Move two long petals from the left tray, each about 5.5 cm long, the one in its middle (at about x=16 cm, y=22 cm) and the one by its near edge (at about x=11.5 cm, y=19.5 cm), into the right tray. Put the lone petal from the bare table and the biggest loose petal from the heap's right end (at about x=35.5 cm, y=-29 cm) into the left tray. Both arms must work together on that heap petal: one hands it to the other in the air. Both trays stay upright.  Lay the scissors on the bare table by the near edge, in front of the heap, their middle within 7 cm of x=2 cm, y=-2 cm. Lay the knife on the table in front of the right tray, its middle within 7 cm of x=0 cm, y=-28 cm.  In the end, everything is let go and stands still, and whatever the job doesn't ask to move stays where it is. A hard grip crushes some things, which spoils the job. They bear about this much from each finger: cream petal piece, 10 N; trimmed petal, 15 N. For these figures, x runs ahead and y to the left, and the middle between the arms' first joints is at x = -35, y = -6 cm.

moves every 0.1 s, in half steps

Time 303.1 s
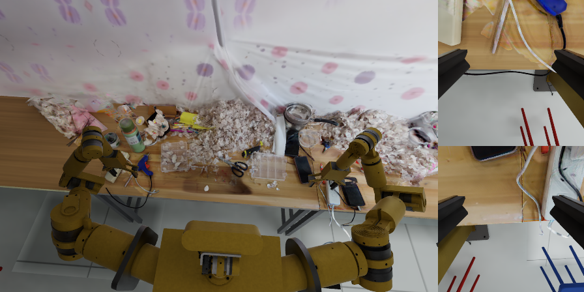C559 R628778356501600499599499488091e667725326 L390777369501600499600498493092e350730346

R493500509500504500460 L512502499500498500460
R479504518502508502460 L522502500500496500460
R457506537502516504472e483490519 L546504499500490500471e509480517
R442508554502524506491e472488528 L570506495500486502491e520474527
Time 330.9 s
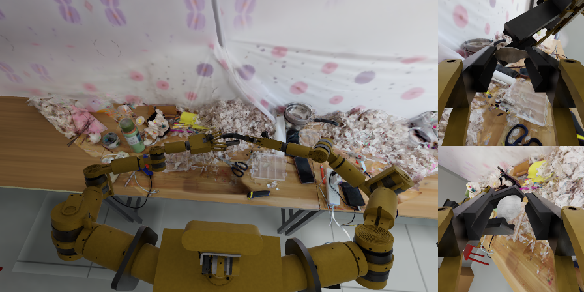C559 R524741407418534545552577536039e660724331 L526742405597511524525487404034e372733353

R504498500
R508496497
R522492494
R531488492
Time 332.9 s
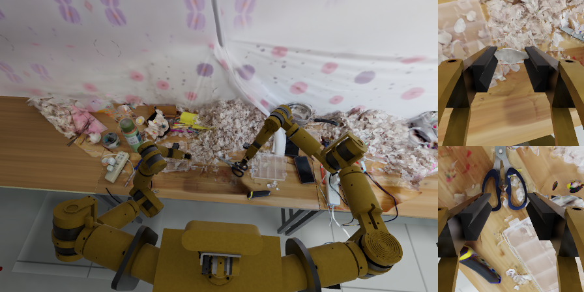C559 R537781392482598507560505580042e611700353 L462772395526588539595482476033e418749339

R479562485498484474500 L424550537468466530500e490448557
R483552489499492486500 L430548537474472526500e476454552
R491536493500496494500 L437552543483480519500
R498524494 L451552544491486511500
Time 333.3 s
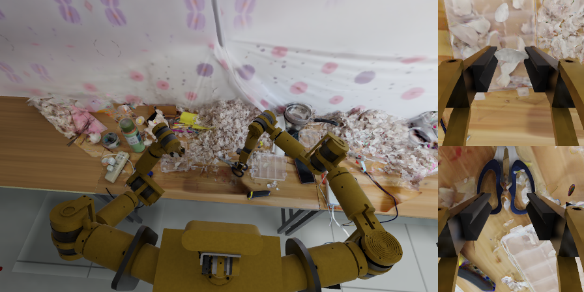C559 R535792391496600506553498584042e597701351 L447785404501597522600499500033e415741348

R498510498 L464554535494494504500
L472552530
L479544520
L487536511
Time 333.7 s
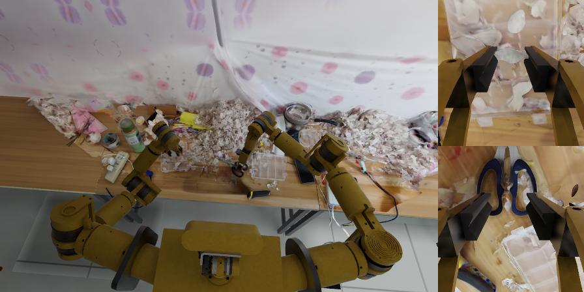C559 R535793391496600506554498584042e596702351 L442795410500598521600500501033e410742348

L494524506
L496514500e488502501
L498504498500500500514e490500503
L496500500500500502513
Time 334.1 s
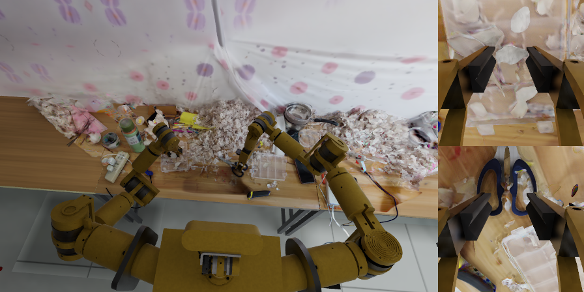C559 R535793391496600506554498584042e596702351 L441798410499598521600500501041e408743348

L500500500500500500508
hold
hold
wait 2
R496508500500500500495 L500494500
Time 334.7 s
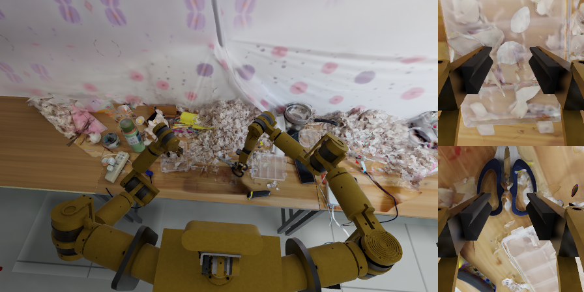C559 R535793391496600506554497584042e596702350 L441797410499598521600501501045e408743348

R492516501500502500495 L500490498
R494524498 L501480492502502500500
R496528498 L503472488502506500500
R498522496 L509476479506518498500
